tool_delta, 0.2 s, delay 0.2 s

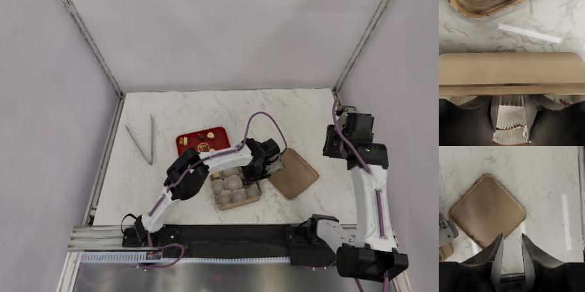R 352 724 410, 9 75 66, 99 0 -13, 23. L 91 942 392, 15 99 4, 26 0 -97, 29. Camera 974, -3 86 51, 100 3 0

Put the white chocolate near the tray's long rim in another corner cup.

R500500500500500500501 L511498446504514501499
